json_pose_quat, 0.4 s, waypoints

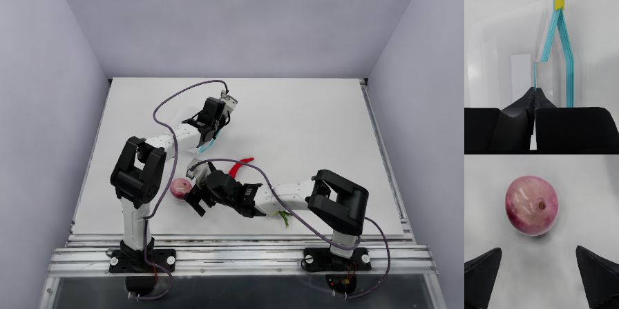R 206 136 77, 45 73 -51, 86 -52 1, 89. L 466 108 84, 74 -7 -67, -42 -83 -37, 1. Camera -170 29 967, 50 -1 -86, -1 -100 0
{"right": {"position": [0.206, 0.136, 0.077], "rotation": [0.240, -0.757, -0.429, -0.431], "gripper": 0.089}, "left": {"position": [0.466, 0.108, 0.084], "rotation": [0.088, -0.870, 0.279, -0.397], "gripper": 0.001}}

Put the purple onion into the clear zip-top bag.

{"right": {"position": [0.211, 0.157, 0.065], "rotation": [0.240, -0.757, -0.431, -0.428]}, "left": {"position": [0.466, 0.108, 0.083], "rotation": [0.088, -0.870, 0.279, -0.396], "gripper": 0.000}}
